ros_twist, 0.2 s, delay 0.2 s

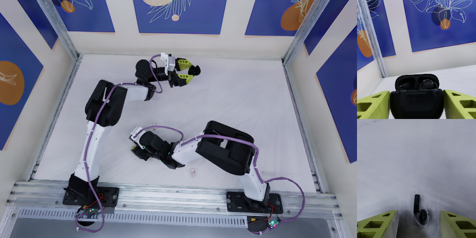R 218 157 15, 45 69 -57, 84 -54 0, 41. L 467 -58 200, 1 -99 16, -99 -4 -15, 50. Camera -132 -38 836, 50 3 -86, 4 -100 -1

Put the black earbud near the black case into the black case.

right_twist: {linear: {x: 0.001, y: 0.002, z: 0.003}, angular: {x: 0.02, y: 0.00, z: 0.03}}
right_gripper: {position: 0.037}
left_twist: {linear: {x: 0.000, y: 0.000, z: 0.000}, angular: {x: 0.00, y: 0.00, z: 0.00}}
left_gripper: {position: 0.045}
